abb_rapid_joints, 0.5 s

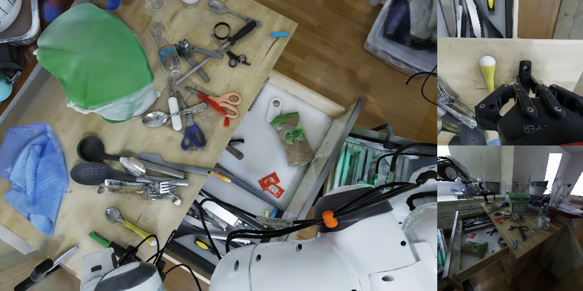R joints 14 43 16 -78 -19 124 51, 691 321 29, 13 -2 -99, 26 96 1, 25. Camera 497 25 754, 3 -12 -99, -97 -26 0
MoveAbsJ [14.2,42.9,16.3,-77.6,-19.1,124.0,50.6], vmax, fine, tool0;
g_MoveTo 25.1;

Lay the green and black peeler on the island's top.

MoveAbsJ [16.1,45.1,14.3,-75.7,-21.1,125.4,52.3], vmax, fine, tool0;
g_MoveTo 44.9;
